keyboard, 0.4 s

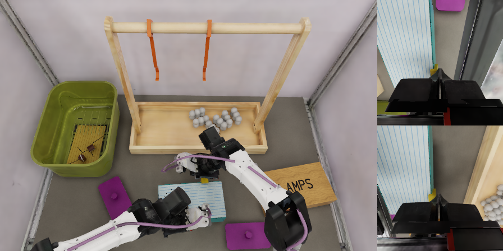R 58 943 335, -47 88 -3, -9 -1 100, 0. L -24 937 160, 49 87 3, 9 -2 -100, 0. Camera 1050, 1 86 50, 100 -1 0

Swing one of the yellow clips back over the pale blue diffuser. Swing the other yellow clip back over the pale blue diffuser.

R> d3 r16 w10 k1 L> d1 r17 s13 j1
